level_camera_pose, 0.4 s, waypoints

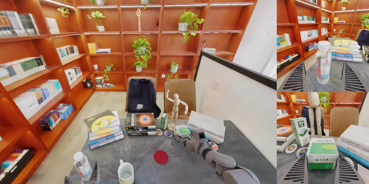R 313 665 528, -11 49 86, 99 -1 13, 94. L -267 579 263, -47 34 81, 87 0 50, 119. Base. Camera 716, -1 50 86, 100 1 0
R578666382489549586599499513094 L433645316453534581587500550119 B500500500

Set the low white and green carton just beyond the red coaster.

R578664382489550586599500513091
